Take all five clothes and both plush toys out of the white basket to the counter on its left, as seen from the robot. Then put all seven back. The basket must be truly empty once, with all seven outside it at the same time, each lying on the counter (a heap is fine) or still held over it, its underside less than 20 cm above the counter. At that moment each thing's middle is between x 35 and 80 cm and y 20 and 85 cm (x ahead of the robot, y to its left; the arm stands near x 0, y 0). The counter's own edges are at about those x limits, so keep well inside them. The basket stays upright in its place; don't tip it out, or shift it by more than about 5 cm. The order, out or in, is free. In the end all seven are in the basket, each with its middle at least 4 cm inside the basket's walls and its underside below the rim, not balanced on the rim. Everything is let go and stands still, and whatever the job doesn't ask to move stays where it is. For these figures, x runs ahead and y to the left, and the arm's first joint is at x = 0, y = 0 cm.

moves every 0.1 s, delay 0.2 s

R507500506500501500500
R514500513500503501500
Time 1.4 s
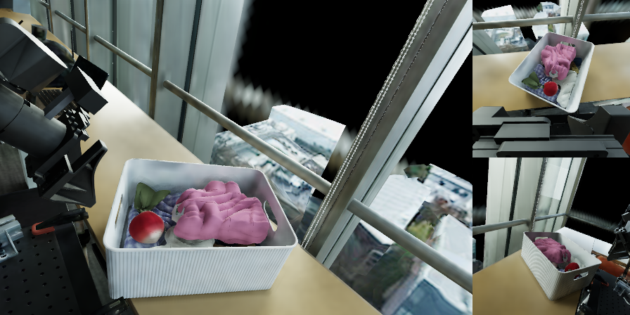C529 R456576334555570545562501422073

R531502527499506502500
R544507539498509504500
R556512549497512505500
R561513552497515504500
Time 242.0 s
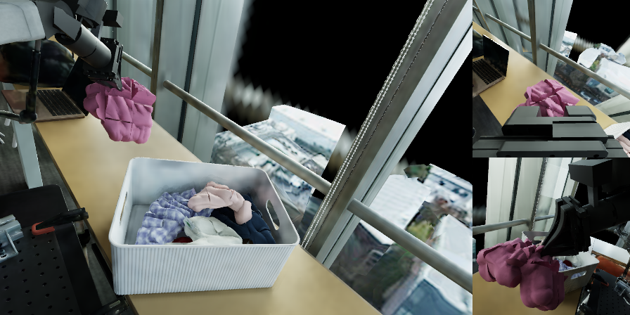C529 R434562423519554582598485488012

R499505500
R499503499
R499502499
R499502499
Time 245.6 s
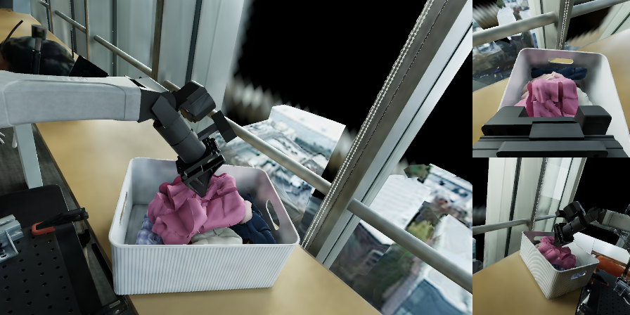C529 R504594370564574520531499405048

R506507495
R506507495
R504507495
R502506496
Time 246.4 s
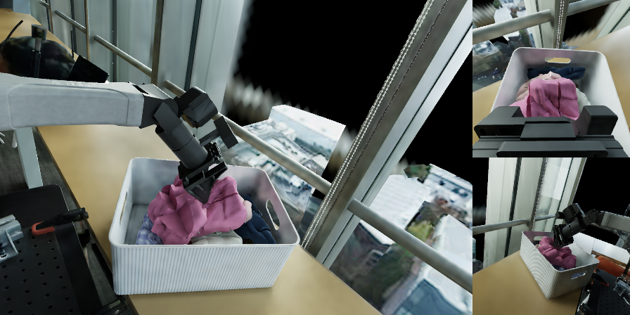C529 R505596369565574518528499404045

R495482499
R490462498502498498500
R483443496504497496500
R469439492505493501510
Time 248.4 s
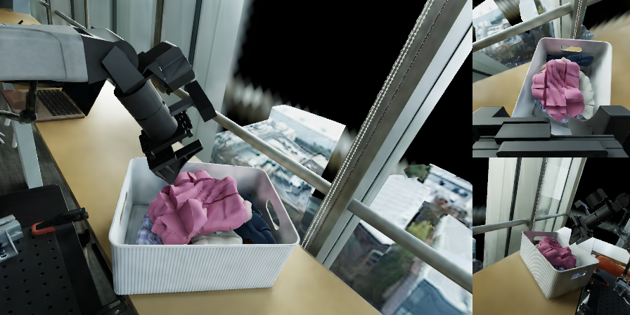C529 R483577363546579540547517413072

R497505499
R499508499498500503500
R500507499498500502500
R501506500
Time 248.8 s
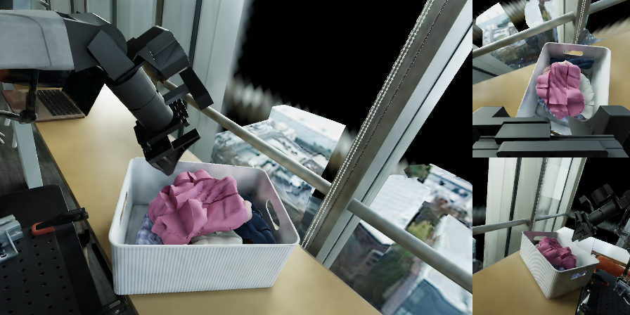C529 R481573362546577543549518415072

R502505501
R503505501
R503504501
R503504501
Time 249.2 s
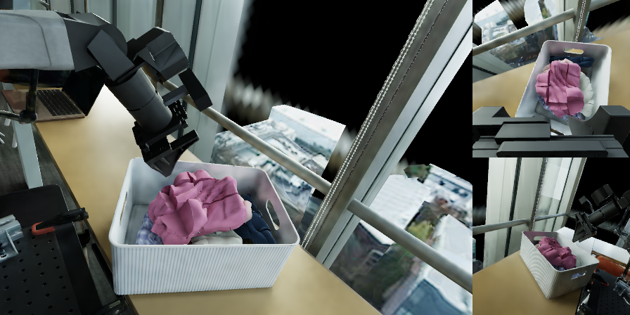C529 R481573362546578543549518415072

R503504501
R502503501
hold
hold
R501498500
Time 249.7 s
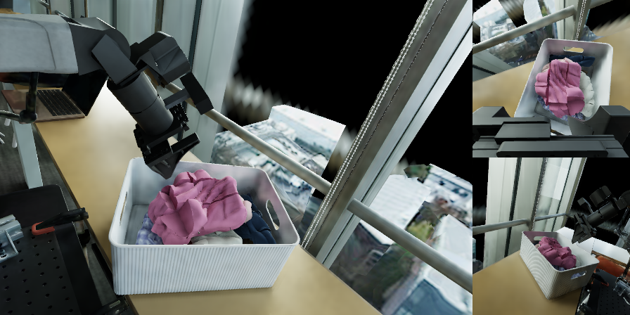C529 R481575362545579542549518415072

R501498500
R501498500
R501498500
R501498500
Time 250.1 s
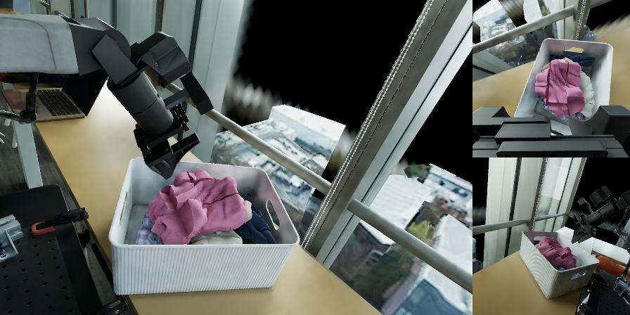C529 R481575362545579542549518415072

R501498500
R501498500
hold
R501498501
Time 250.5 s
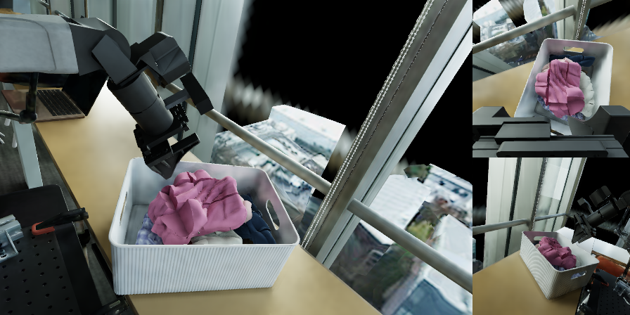C529 R481575362545579542549518415072

hold
hold
hold
hold
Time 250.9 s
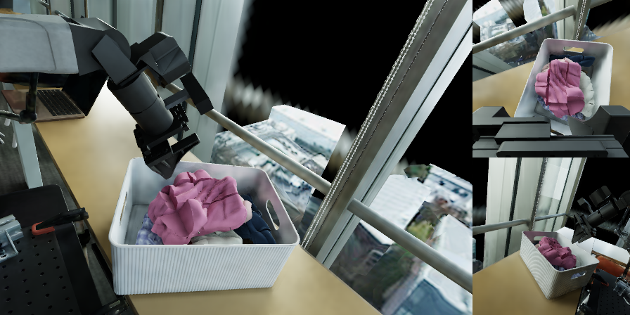C529 R481575362545579542549518415072

done
